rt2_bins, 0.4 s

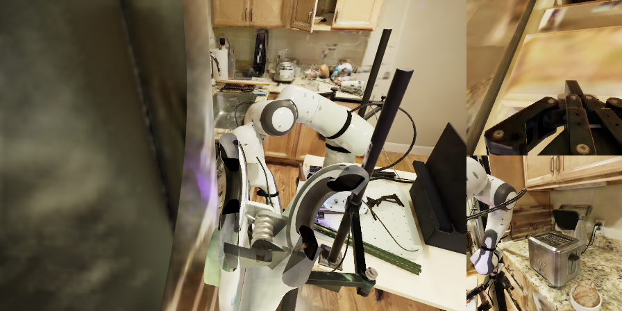R 313 329 -195, 51 -22 -83, 12 98 -18, 0. Camera 118 853 759, 30 -77 -57, -93 -36 0

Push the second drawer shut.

0 150 132 127 129 126 128 254
